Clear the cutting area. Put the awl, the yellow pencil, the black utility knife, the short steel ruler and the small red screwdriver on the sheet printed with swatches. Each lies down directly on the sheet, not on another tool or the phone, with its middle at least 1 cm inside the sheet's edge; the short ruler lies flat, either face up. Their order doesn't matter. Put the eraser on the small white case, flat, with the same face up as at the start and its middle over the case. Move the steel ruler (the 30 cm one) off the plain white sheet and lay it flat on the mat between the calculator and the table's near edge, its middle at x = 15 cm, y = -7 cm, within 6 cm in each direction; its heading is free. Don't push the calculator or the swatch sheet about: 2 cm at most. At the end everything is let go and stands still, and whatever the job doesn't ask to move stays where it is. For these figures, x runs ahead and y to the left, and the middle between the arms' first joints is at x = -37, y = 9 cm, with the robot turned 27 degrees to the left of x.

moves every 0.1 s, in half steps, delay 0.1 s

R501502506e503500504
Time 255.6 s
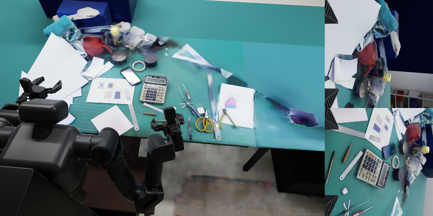C557 R504760409474559577595501531108e482773313 L342764476524527593597496476108e320792349

R506506521500494502500e513500514
R511514545500488502500e524500530
R513524569500482502500e535498544
R513534587498478502500e544496557
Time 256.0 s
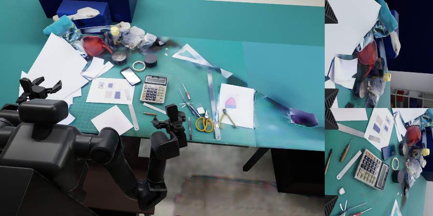C557 R506763417469559575593501538108e486772318 L342764476524527593597496476108e320792349

R511546598496476501500e549490566
R508556606491474498500e552484569
R508568604489474494500e555476573
R511576600486474490500e550470572
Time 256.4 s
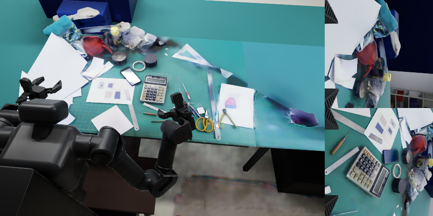C557 R508772434459562567586502551108e494770328 L342764476524527593597496476108e320792349

R514584585484478489500e548466568
R522584571481482485500e542462561
R529582554481484483500e539462554
R536574538483486485500e533462545
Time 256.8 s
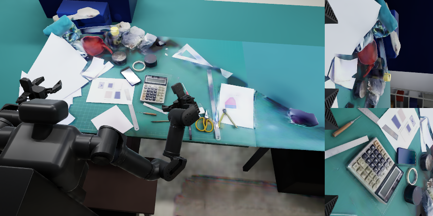C557 R512788450456573552577501563108e503764341 L342764476524527593597496476108e320792349

R539562521485490487500e525468534
R532546510490494488500e517476523
R522528506492498491500e510486512
R509512502e505494507
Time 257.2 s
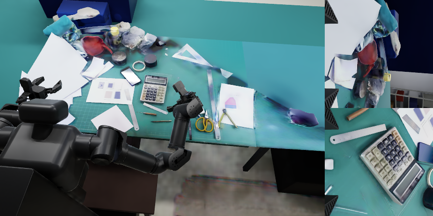C557 R518800454460581543573500568108e508758347 L342764476524527593597496476108e320792349

hold
hold
hold
hold
R502504502500502500460
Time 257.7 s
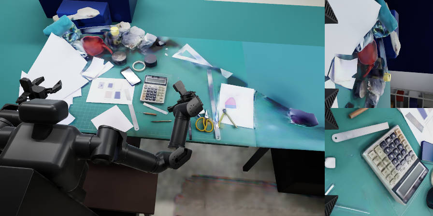C557 R519801455461582542573500568108e508757348 L342764476524527593597496476108e320792349

R502506502500504500460
R500512500500502500460
R496516501502500500460
R498518500500500500464
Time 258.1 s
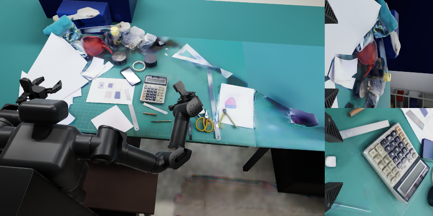C557 R520802455462582543574499567063e508758348 L342764476524527593597496476108e320792349

R498518498500500502474
R500516500500500502485
R500514498500500500495
R498512498
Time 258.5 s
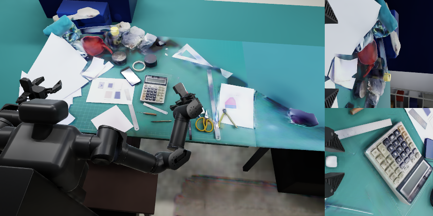C557 R520805455462582543574500567038e507759348 L342764476524527593597496476108e320792349

R496512501
R498510500
R500510500
R498508500
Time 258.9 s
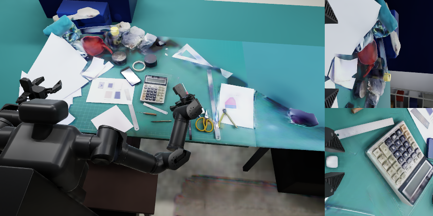C557 R520807455462582543574500567038e507759348 L342764476524527593597496476108e320792349

R498508500
R498508500
R498508498
R498506500
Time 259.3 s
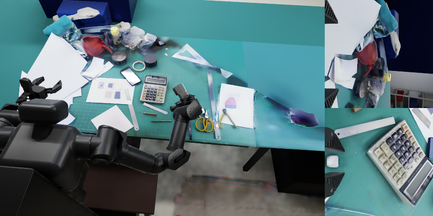C557 R520808455462582543574500567038e506760348 L342764476524527593597496476108e320792349

R498506500
R498506500
R498506500
R500508500
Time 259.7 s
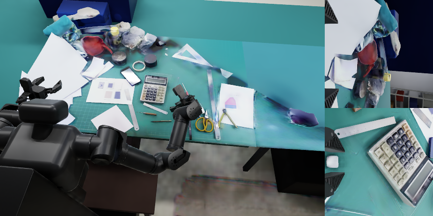C557 R520809455462582543574500567038e506760348 L342764476524527593597496476108e320792349

R500508500
R498506500
R498506500
R498506500
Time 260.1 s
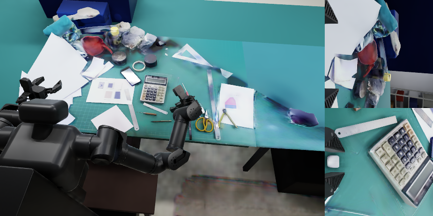C557 R520810455462582543574500567038e506760348 L342764476524527593597496476108e320792349

R498504500
hold
hold
hold
R498500500500500502463
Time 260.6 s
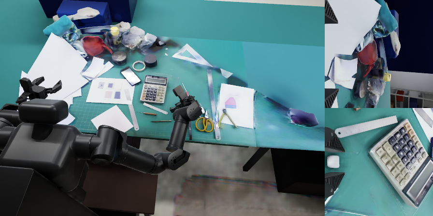C557 R520810455462582543574500567038e506761348 L342764476524527593597496476108e320792349

R498500500500500500463
R500500500500500500472
R500500500500500500480
R500500498500500500480
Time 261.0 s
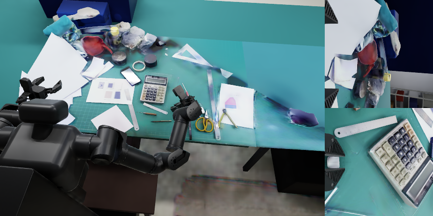C557 R519811455462582543574500567022e506761348 L342764476524527593597496476108e320792349

R500500498500500500480
R500488500
R500474500
R500466500
R502466502
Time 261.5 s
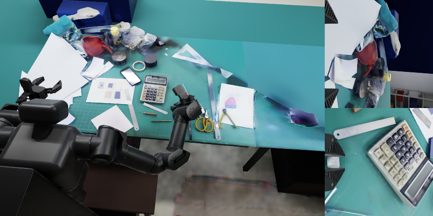C557 R519807455462582543574500567022e506760348 L342764476524527593597496476108e320792349

R502468500
R502466500
R502468502
R500480502
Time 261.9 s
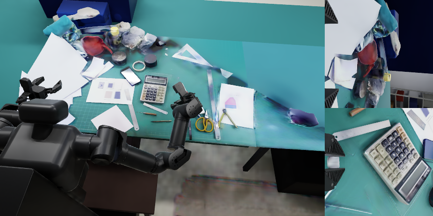C557 R519802455462582543574500567022e507758348 L342764476524527593597496476108e320792349

R500490502
hold
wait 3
R523498506500510500490e499502504
R581496517504536497490e491510516
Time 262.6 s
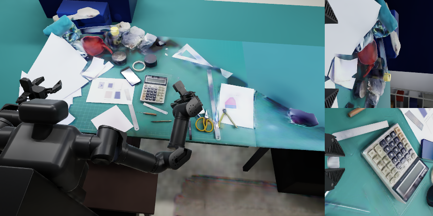C557 R521801455463582543576500565022e507758349 L342764476524527593597496476108e320792349

R645494521506566497490e483520528
R676500505504584499490e477524539
R670508484503586504490e474522546
R631518471501572506490e477518541
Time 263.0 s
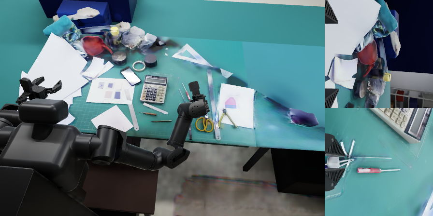C557 R550801456489582556597497524022e505761354 L342764476524527593597496476108e320792349

R577518475501546506490e483510530
R526508489501518504490e492504514
R506502499
hold
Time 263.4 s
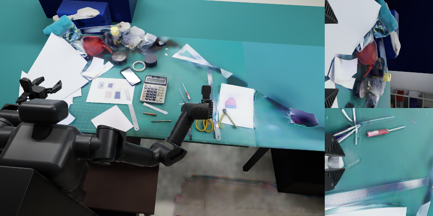C557 R564804452502582557600500497022e502763359 L342764476524527593597496476108e320792349

hold
hold
hold
R498508500e496504501
R498522500e492508500
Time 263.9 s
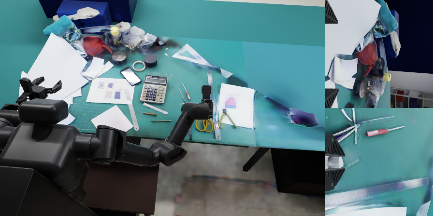C557 R564804452502582557600500497022e502763359 L342764476524527593597496476108e320792349

R496526501e492510500
R498516498e496506499
R500506498
hold
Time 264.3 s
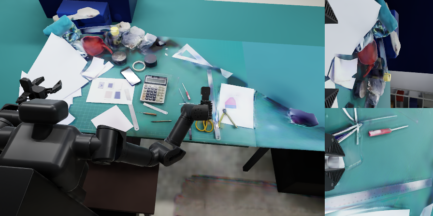C557 R563807452502582557600500497022e501764359 L342764476524527593597496476108e320792349

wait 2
R500500500500502500514
R500500500500500500513
R500500500500500500511
hold
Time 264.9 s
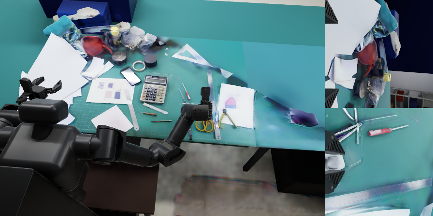C557 R564807452502582558600500497033e501764359 L342764476524527593597496476108e320792349

hold
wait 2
R500488500
R500476500
R500466502
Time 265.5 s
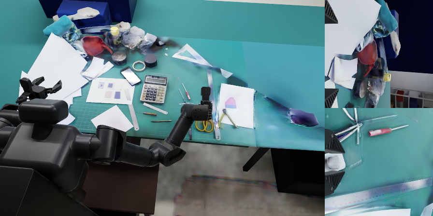C557 R564806452502582557600500496033e501764359 L342764476524527593597496476108e320792349

R500466502
R500468502
R500468502
R498468502
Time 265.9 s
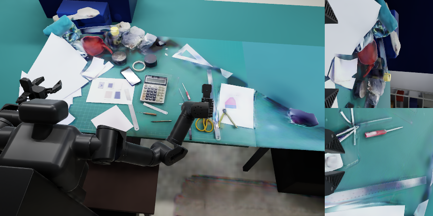C557 R564800452502582557600500496033e503762359 L342764476524527593597496476108e320792349

R498474502
R498486502
R498496502
hold
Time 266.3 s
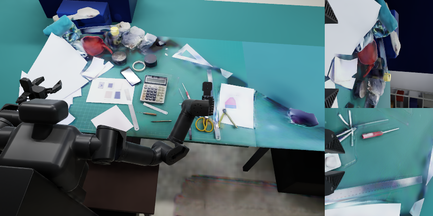C557 R564796452502582557600500496033e504761359 L342764476524527593597496476108e320792349

hold
R490502500502498500500e495508497
R466512492505492503500e481528483
R440524475509488506500e458554463
R431532448513490506500e438572441
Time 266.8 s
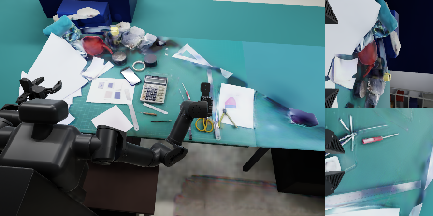C557 R558797451498580560600502501033e499766354 L342764476524527593597496476108e320792349

R435532415511494502500e424576421
R449528384506498499500e418566412
R463520371504502497500e419552410
R477514380501504496500e432534421
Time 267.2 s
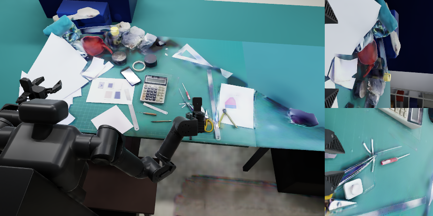C557 R546802431496576565600502504033e487777342 L342764476524527593597496476108e320792349

R488508417499504496500e455518447
R497504462e481506477
R498500490
hold
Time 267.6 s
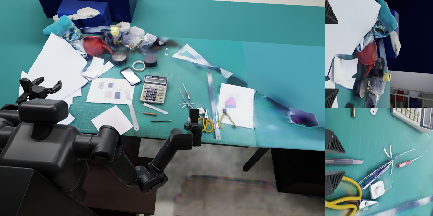C557 R545803420498576565600500503033e479781333 L342764476524527593597496476108e320792349

hold
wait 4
R500506498500502500496
R500512498
R500514498e502496481
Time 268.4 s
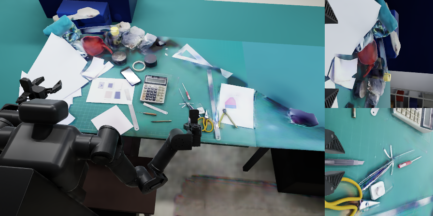C557 R544804420499576565600500502031e479781333 L342764476524527593597496476108e320792349

R500512498e508492476
R499510494498502498500
R500510498
R498510502
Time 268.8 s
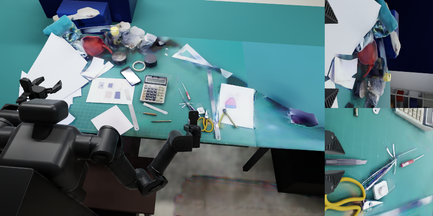C557 R545806419500576565600500501030e479780330 L342764476524527593597496476108e320792349

R498510502
R498510502e508494488
R498510502e508492486
R502508498
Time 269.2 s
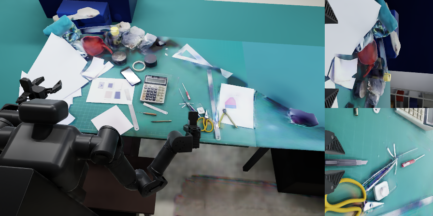C557 R544807420500576565600500501030e479780329 L342764476524527593597496476108e320792349

R500506500
R500506502
R500506502
R498508502
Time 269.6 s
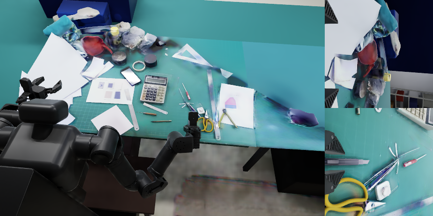C557 R545808419500576565600500501030e479780328 L342764476524527593597496476108e320792349

R498508502
R498508502
R498508502
R498508502
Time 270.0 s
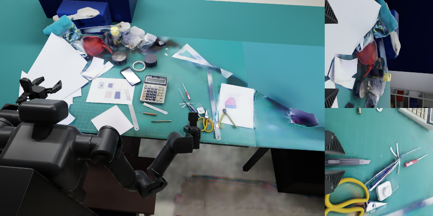C557 R545809419500576564600500501030e479780328 L342764476524527593597496476108e320792349

R498506502e507496493
R498506502e506494491
hold
hold
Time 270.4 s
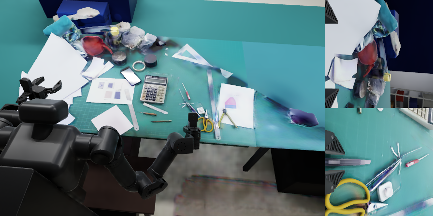C557 R544811419500576565600500501030e479780327 L342764476524527593597496476108e320792349

hold
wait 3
R500500500500500500471
R500500500500500500471
R500500500500500500479
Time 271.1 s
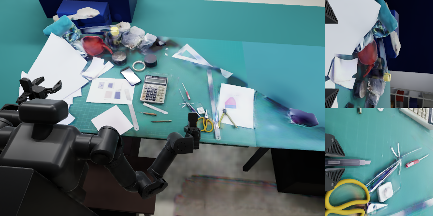C557 R544811420500576565600500501014e479780327 L342764476524527593597496476108e320792349

R500500500500500500487
R500500500500500500487
R500500500500500500487
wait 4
R500488500
R500476500
R500468502
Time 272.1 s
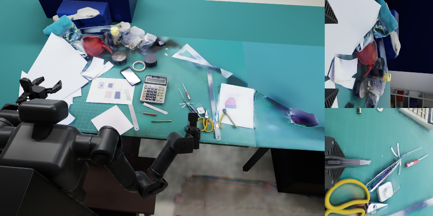C557 R544809420499576564600500501014e480779327 L342764476524527593597496476108e320792349

R502474500
R502486500
R502494500
hold
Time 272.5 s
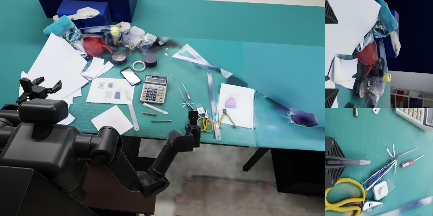C557 R544806420500576564600500501014e481779327 L342764476524527593597496476108e320792349

hold
R485498519503496504490e504500509
R445496572508486509490e507504535
R390488637513472516490e509508569
R343474681516460521490e513506597
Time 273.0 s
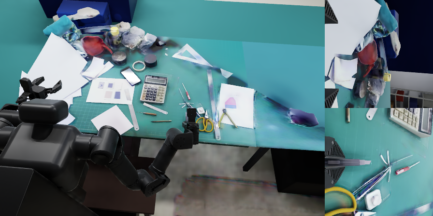C557 R534805433489573567599506510014e482779334 L342764476524527593597496476108e320792349

R317456690516454521490e515498611
R309444671514452518490e513490611
R323440640510456512490e511484602
R360448598507466507490e507482580
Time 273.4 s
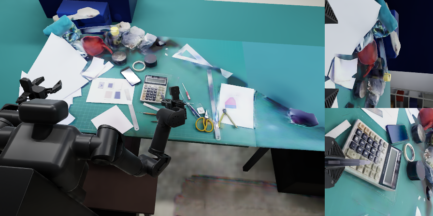C557 R497796466458564565589516542014e485778352 L342764476524527593597496476108e320792349

R413464557505480503490e504486550
R464484525502492500490e502494522
R493496507
hold
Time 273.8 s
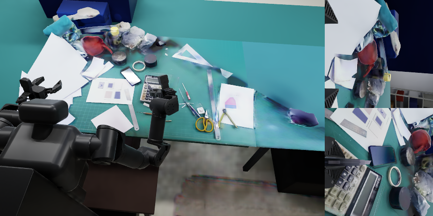C557 R486792473452562562585516550014e485776360 L342764476524527593597496476108e320792349

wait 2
R493500505500498500490e499500504
R467506521500490502490e495498517
R430512540500482502490e490496534
R393518555500474502490e483494550
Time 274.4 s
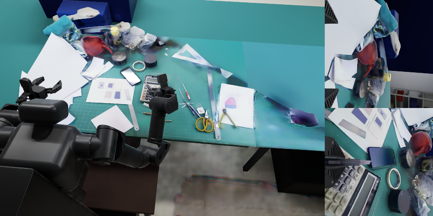C557 R480793477449562559582517554014e484776365 L342764476524527593597496476108e320792349

R362520565500466502490e478488565
R342520567500462500490e474482574
R333518563501460496490e471476581
R329516555502458491490e469468581
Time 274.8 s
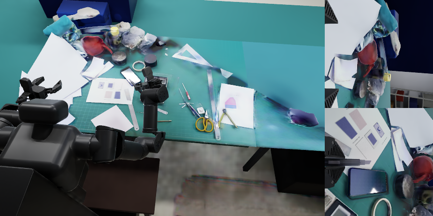C557 R455798488437562547569516571014e481773376 L342764476524527593597496476108e320792349

R336518546504458487490e469462581
R353518539503460485490e468456577
R375520528503464483490e469454573
R401520523504470481490e471454563
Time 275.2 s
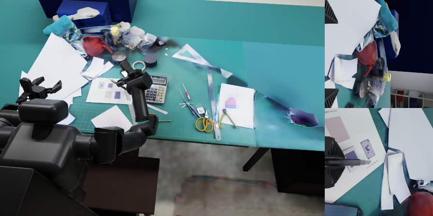C557 R421803497432568528545509589014e474765392 L342764476524527593597496476108e320792349

R424520519504474481490e476456554
R448516516504478481490e480460543
R468510514505486485490e486468531
R481504510502492491490e491482518
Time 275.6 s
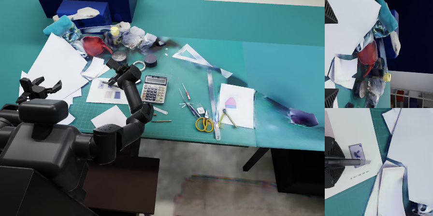C557 R410806501438576521533501595014e470758401 L342764476524527593597496476108e320792349

R492502502e495492507
R496500499
R496500499
R496498499
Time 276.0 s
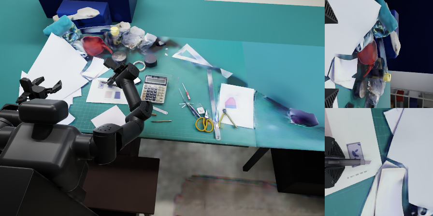C557 R409807501439577520531500595014e469756402 L342764476524527593597496476108e320792349

R496498499
R496498499
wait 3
R500508500e500504498
R500520500e497506496
R502526500e497508496
R504520499e499506496
R502508500
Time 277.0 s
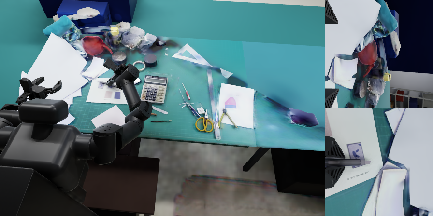C557 R409810501439576519531500595014e469756402 L342764476524527593597496476108e320792349

hold
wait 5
R500502500500500500514
R500502500500500500514
R500500500500500500512
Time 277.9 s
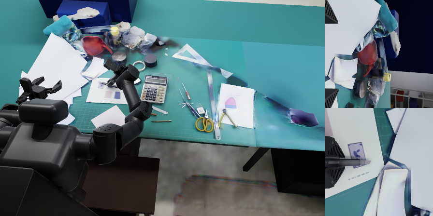C557 R409810501439577520531500595022e469757402 L342764476524527593597496476108e320792349

R500500500500500500505
hold
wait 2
R500488500
R500476500
